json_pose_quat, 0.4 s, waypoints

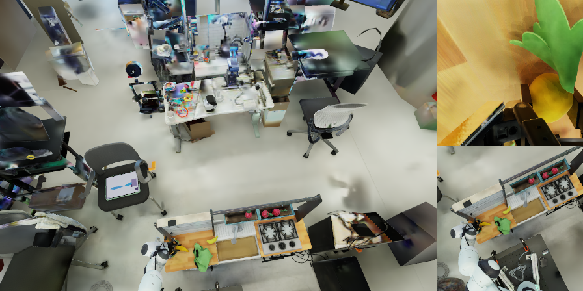R 619 147 22, 6 -50 -87, 95 -23 20, 30. Camera 420 -136 1851, 50 -5 -86, -9 -100 0
{"arm": {"position": [0.619, 0.147, 0.022], "rotation": [0.224, 0.775, 0.577, -0.130], "gripper": 0.030}}

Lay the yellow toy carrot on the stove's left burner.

{"arm": {"position": [0.617, 0.147, 0.024], "rotation": [0.222, 0.775, 0.576, -0.132], "gripper": 0.000}}
